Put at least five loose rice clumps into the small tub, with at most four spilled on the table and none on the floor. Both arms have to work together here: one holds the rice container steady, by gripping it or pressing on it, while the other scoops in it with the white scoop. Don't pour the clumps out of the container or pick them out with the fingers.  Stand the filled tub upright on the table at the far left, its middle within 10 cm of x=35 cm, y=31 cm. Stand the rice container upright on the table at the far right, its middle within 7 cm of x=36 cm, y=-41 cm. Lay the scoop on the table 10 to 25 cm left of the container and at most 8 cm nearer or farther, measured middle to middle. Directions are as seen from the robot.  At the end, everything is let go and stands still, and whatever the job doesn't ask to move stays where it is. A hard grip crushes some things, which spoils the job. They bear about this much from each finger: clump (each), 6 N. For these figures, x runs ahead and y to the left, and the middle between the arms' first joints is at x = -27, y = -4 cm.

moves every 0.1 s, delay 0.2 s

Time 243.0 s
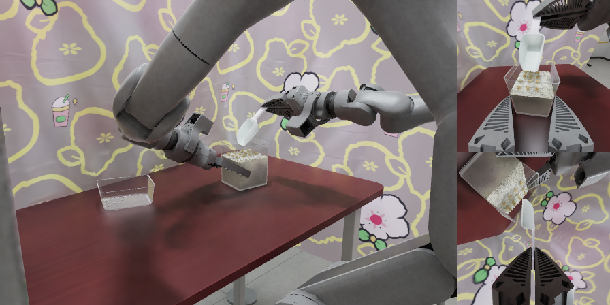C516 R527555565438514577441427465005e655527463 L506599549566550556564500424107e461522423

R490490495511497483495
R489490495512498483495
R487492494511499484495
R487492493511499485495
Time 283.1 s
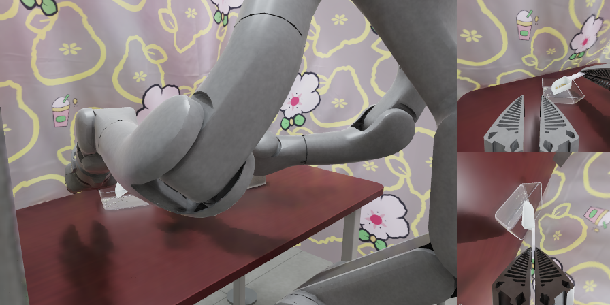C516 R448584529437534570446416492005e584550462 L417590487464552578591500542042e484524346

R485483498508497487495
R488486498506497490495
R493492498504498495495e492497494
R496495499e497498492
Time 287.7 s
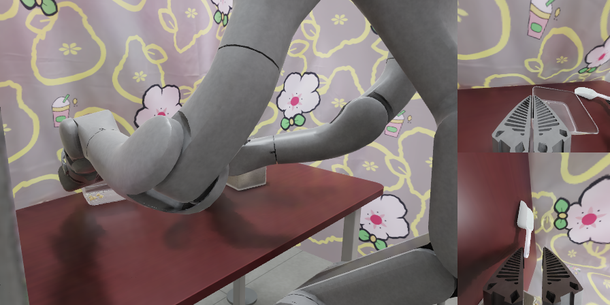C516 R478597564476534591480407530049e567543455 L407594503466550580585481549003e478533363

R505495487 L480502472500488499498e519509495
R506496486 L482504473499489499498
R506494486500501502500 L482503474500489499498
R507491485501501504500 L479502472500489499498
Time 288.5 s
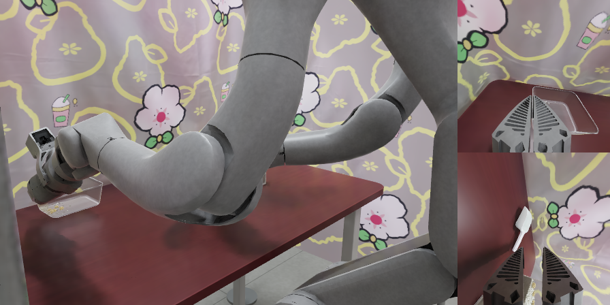C516 R480591556475531592486405528049e572543449 L390594482443550565566481572003e489537358

R506487492502502511500 L492510487500496499498
R506479493503503516500 L493513490500497500498
R509476493503503518500 L494514493
R508477492503503519500 L499513497
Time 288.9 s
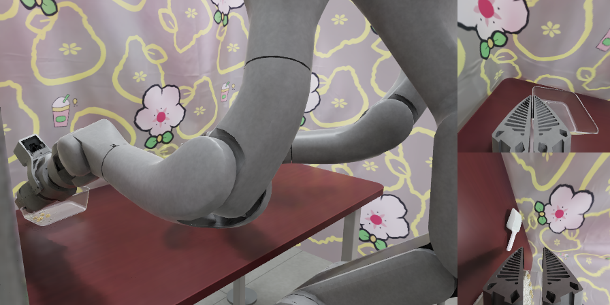C516 R482584553473523594502403525049e575542443 L384596475438550560559480578003e491538358

R509479493502503519496 L500508499
R510480494502502518500e518504497 L499505500
R514484498500500518500e530510504 L500503500500500500534
R517485503499498517500 L500501500500500500534
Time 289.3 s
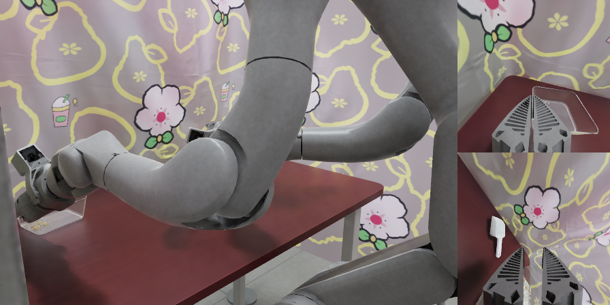C516 R485574551473512596529406520046e580540437 L384600474437550559558480579003e492539359

R520489505497495517500 L500501500500500500525
R523495507496494517500 L500501500500500500505
R524497507495493517500e549505506 L503498497
R523496507495493518500e547503507 L507495493
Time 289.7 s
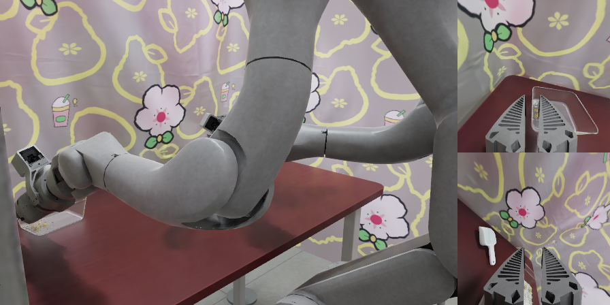C516 R492568553467507594551417524045e593543438 L383601474437550559558480579035e492539359

R524494508496493517500 L513490487500500500507
R523494506496493517500 L518488483500500499507
R522495505495492517500 L522485480502499503534
R522495506495492517500 L523483479505498507531e539498478
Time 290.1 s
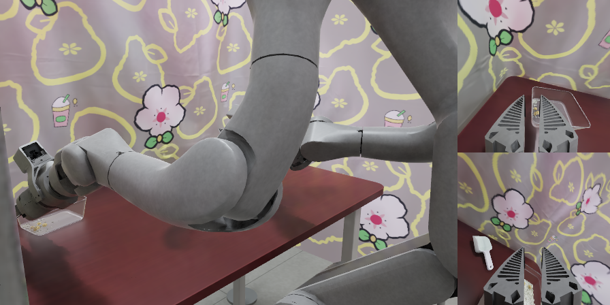C516 R501567557458504591567434534045e610544440 L386597471437549560559480578039e495538355

R522495505495493517500 L519487481505498507537e537499484
R521496504495494516500 L516491485505498505522
R519500500491495512496 L508495492503498503512
R518504498488497509500 L503500496
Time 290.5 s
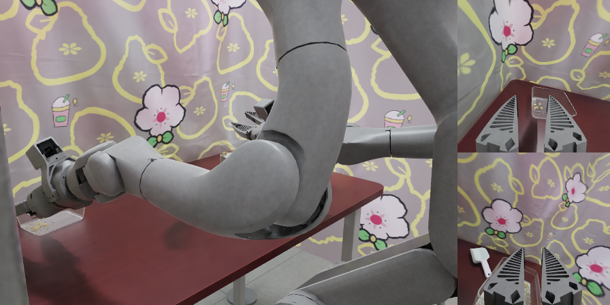C516 R510564561450498586578456545045e623541442 L394590464432540561559481578083e506537348

R516506494485500505500
R515509492483501502500
R516513491481502500500
R516513491480502499500
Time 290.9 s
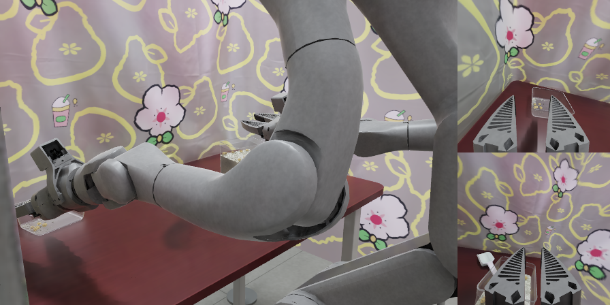C516 R516565560447507584581474553041e629537439 L395589463431538561558480579089e510537347

R515512492481502499500
R513511493484502499500
R511510494487502499500
R506506496493501499500
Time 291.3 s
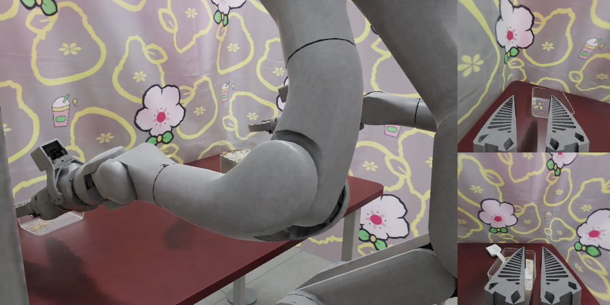C516 R522569557449528581582488556041e630533433 L395589463431538561558480579089e510537347

R505505496494501499500
R505506496493501499500
R505505496493501500500
R504505496493500500500
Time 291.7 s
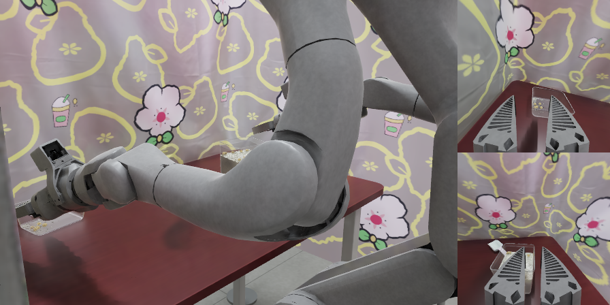C516 R524571556451538578583493555041e628532430 L395589463430538561558480579089e510537347

R503504497494500500500
R503503497495500500500
R503503497495501500500
R502502498497501500500
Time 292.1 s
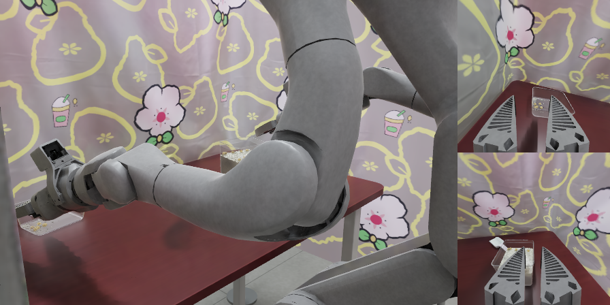C516 R526573555451544575583498555041e626532429 L395589462430538561558480579089e510537347

hold
hold
hold
R496504506
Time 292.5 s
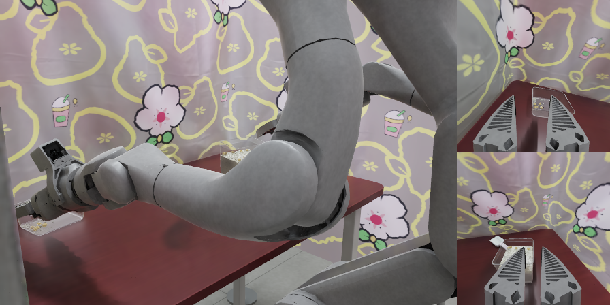C516 R527573554452546574584500554041e624533429 L395589462430538561558480579089e510537347

R491508513
R486513520499499500500
R482516525
R484516522500499500493
R487516517500499500493
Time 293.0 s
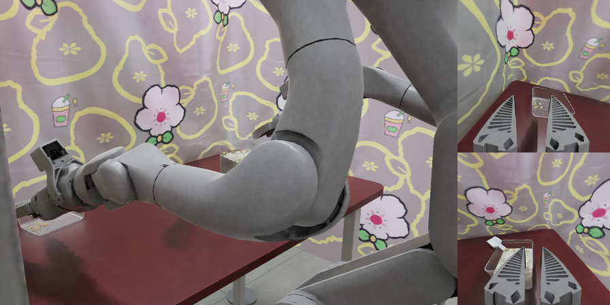C516 R523577560452547574584500555041e620537433 L395589462430538561558480579089e510537347

R491512511500500500495
R493509508
R496504504501500501468
R498501502501500500468
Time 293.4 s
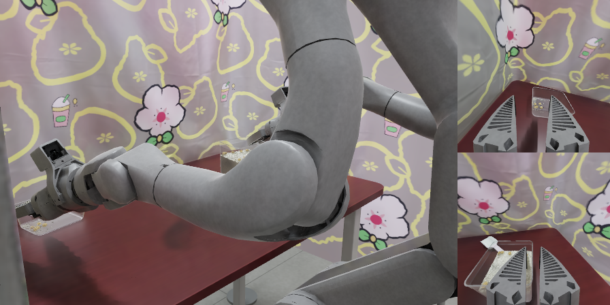C516 R519583566452548573583500555033e614542439 L395589462430538561558480579089e510537347

R500500500500499500487
R501500500500500500494
R501500500500500500494
R501500500500500500494
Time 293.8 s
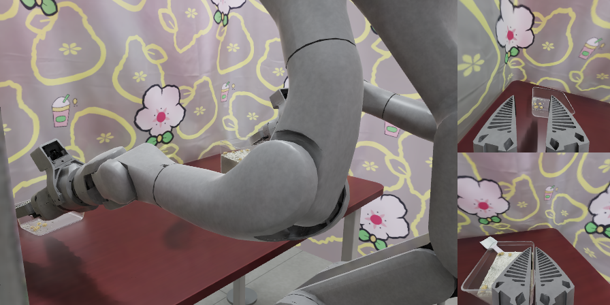C516 R519583567451547574583500555007e614542439 L395589462430538561558480579089e510537347

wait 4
R500497500499500501494
R500494500498500503494
R499485501496500506494
R497476502496500508494
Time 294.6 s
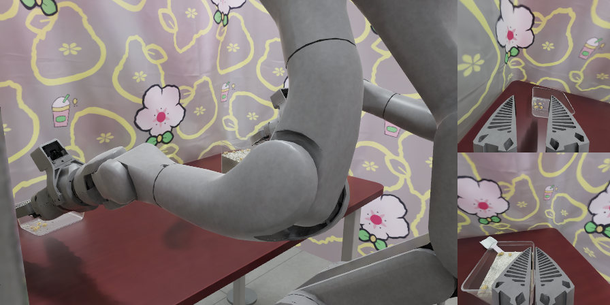C516 R519583567451547573583501555007e614543439 L395589462430538561558480579089e510537347

R496474510497500506494
R494476517498500505494
R492482528500500503494
R489487534
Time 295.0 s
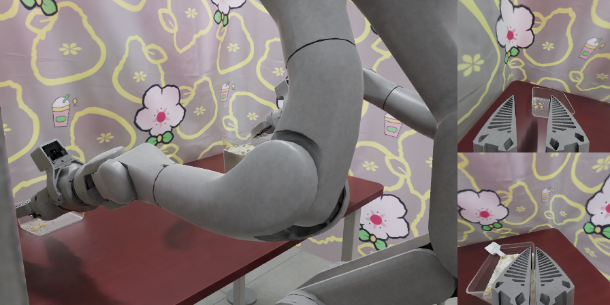C516 R520578569448548570583510555007e610544441 L395589462430538561558480579089e510537347

R491492525
R489492525
R489495531
R492493528
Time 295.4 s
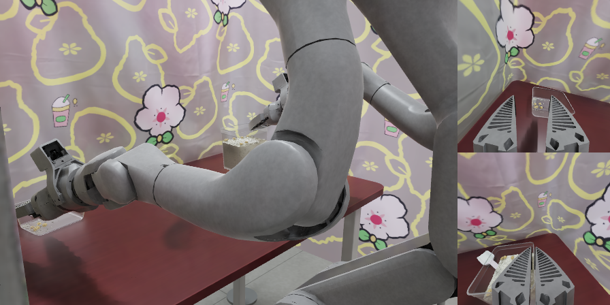C516 R518575579448548571583511555007e604548450 L395589462430538561558480579089e510537347

R490492527
R489495532
R492494528
R490492528
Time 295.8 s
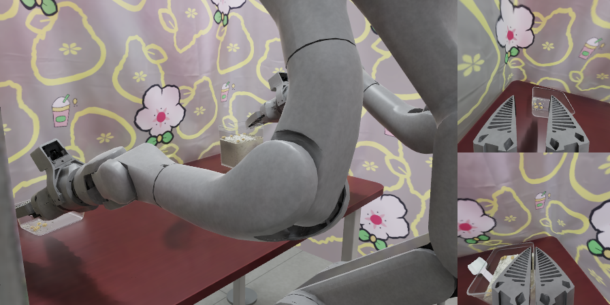C516 R516575590447548570583511555007e598551459 L395589462430538561558480579089e510537347

R490494532e490503534
R493493529e493502528
R492493529
R491495534
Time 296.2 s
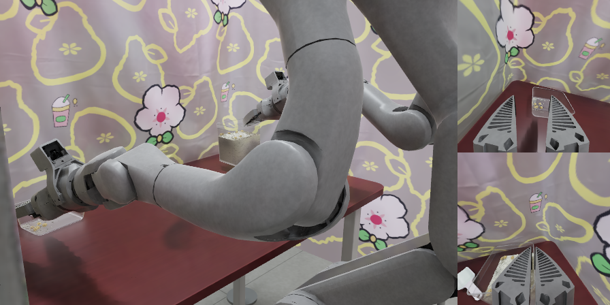C516 R515576601447548570583511555007e594552471 L395589462430538561558480579089e510537347

R491500531
R492502524503500501494
R494509514503500499494
R495511508504500497494
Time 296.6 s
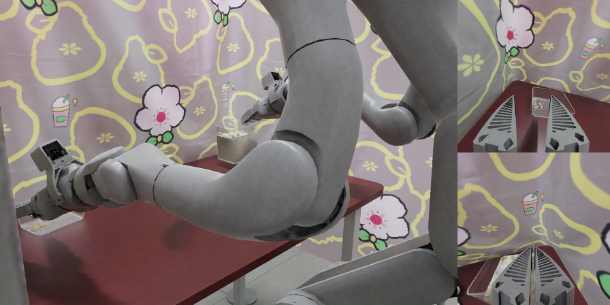C516 R513578612448548570583511555007e592552479 L395589462430538561558480579089e510537347

R495509504504500496494
R498508503505500495494
R500508501503500495494
R500508499502499496494
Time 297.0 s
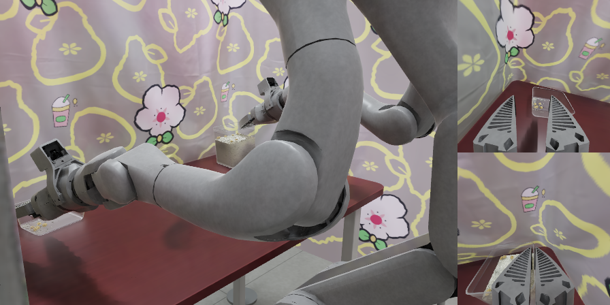C516 R512582615450547573584505555007e592552480 L395589462430538561558480579089e510537347

R499505498500499498530
R498504498500500499530
R498503497499500500524
R498502498500500500505
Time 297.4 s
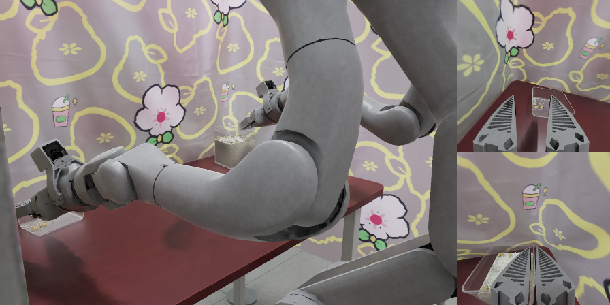C516 R512583615452547574584500555022e593552480 L395589462430538561558480579089e510537347

hold
hold
hold
hold
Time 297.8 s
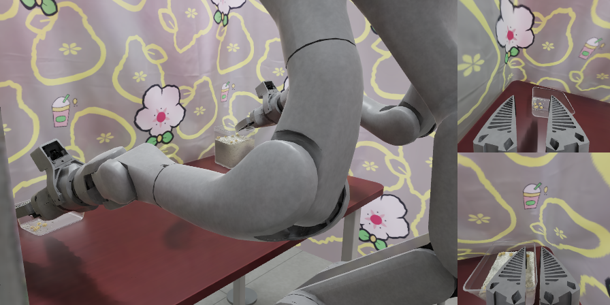C516 R512584615452547574584500555035e593552479 L395589462430538561558480579089e510537347

hold
R503497496
R505494492
R510490485500500500505
R515488480500500500505
R518485476503500503510
R518484474506500505508
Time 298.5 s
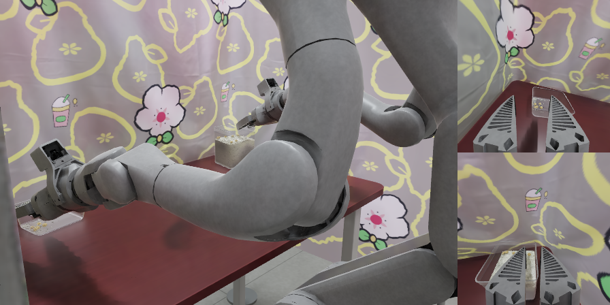C516 R514580611451546575584499555038e596552476 L395589462430538561558480579089e510537347

R515487478507500505509
R512490483507500504506
R506496490503499503500
R502500496
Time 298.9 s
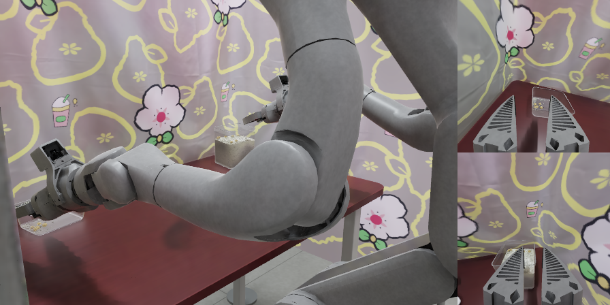C516 R520574603449536578584499555048e604552465 L395589462430538561558480579089e510537347

hold
hold
hold
hold
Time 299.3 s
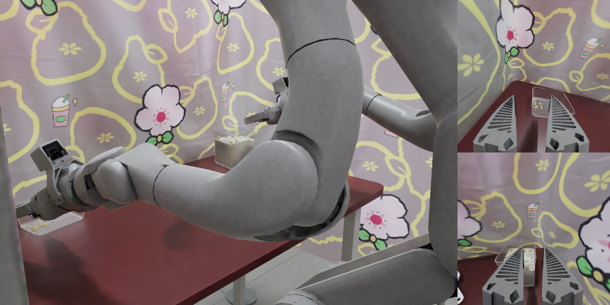C516 R521574601448535578583500555050e607551461 L395589462430538561558480579089e510537347

hold
hold
hold
hold
hold
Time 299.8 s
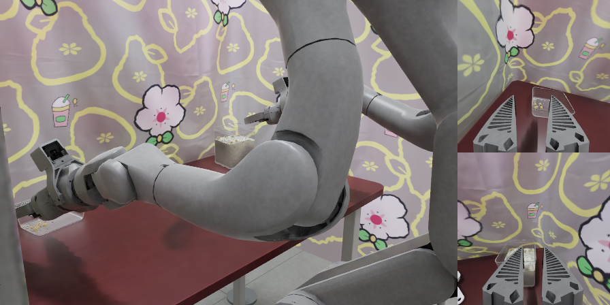C516 R521574601448534578583500555050e607551461 L395589462430538561558480579089e510537347

hold
hold
hold
hold
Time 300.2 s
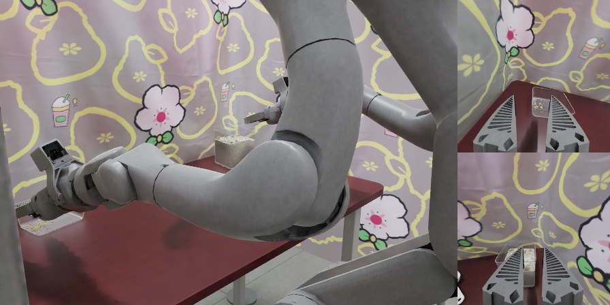C516 R521573601448534578583500555050e607551461 L395589462430538561558480579089e510537347

hold
hold
hold
hold
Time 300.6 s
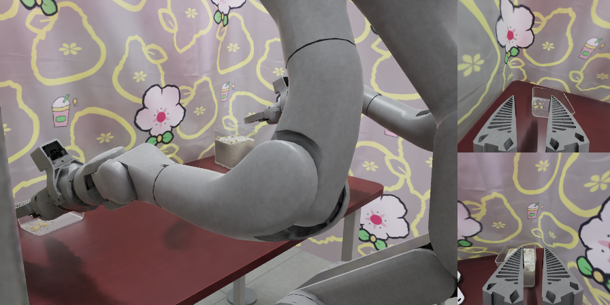C516 R521573601448534578583500555050e607551461 L395589462430538561558480579089e510537347

done
